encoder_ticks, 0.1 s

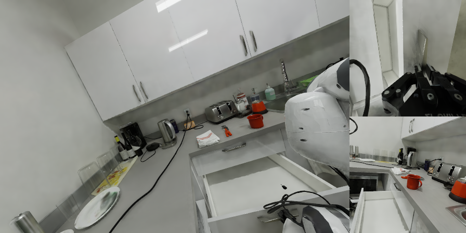R joints 15 73 21 -99 -107 105 75, 528 168 -274, 58 -62 -53, -36 39 -85, 14. Camera 390 633 413, 77 -62 -14, -62 -68 -38
2215,2880,2288,919,826,3244,2902,14

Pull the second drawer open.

2218,2876,2286,915,829,3246,2902,0
